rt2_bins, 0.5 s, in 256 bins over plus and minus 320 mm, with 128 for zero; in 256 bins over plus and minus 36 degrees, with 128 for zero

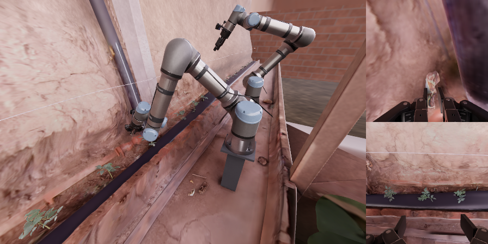R 371 -371 620, 47 -1 -88, -1 -100 1, 88. L 715 379 109, 57 -10 -81, -58 -74 -32, 21. Camera 6 959 690, 39 -77 -50, -89 -46 0

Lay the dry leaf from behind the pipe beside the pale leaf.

0 128 128 128 128 128 128 0 122 129 137 128 128 128 255
